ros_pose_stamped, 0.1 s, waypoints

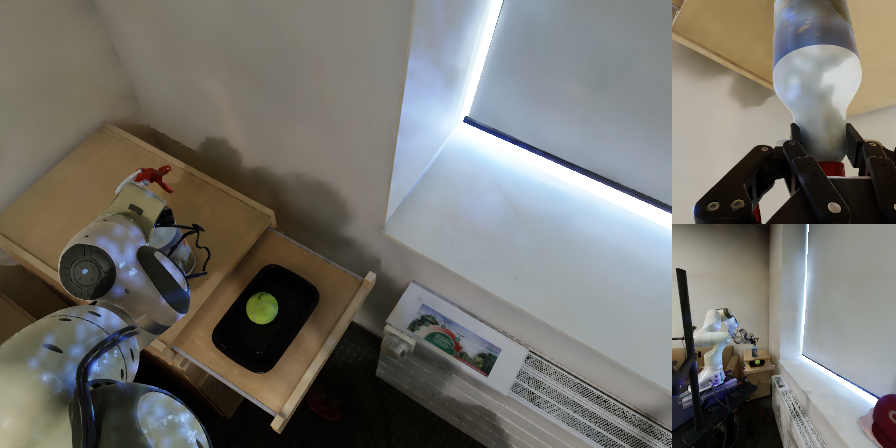R 719 281 203, 71 4 -70, -8 100 -2, 42. Camera 150 6 1024, 51 -8 -85, -15 -99 0
pose: {position: {x: 0.7186, y: 0.2813, z: 0.2033}, orientation: {x: -0.039, y: 0.922, z: 0.008, w: 0.385}}
gripper: {position: 0.0421}

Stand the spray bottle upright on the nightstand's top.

pose: {position: {x: 0.7149, y: 0.2853, z: 0.2016}, orientation: {x: -0.039, y: 0.919, z: 0.019, w: 0.391}}
gripper: {position: 0.0031}
